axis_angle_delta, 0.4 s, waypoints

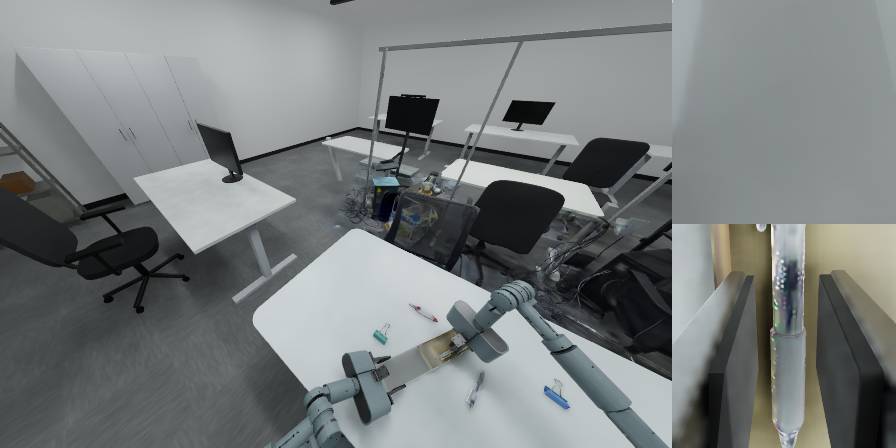R 469 -432 37, -1 0 -100, 93 37 -1, 16. L 395 -188 25, 29 -78 -55, -94 -35 0, 75. Base. Camera 212 2 797, 79 0 -62, 0 -100 0

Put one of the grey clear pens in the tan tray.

right position: 0.2 0.0 2.1; rotation: 0.10 -0.90 0.43 0.3; gripper: 5.6
left position: 0.0 0.0 0.0; gripper: 3.4
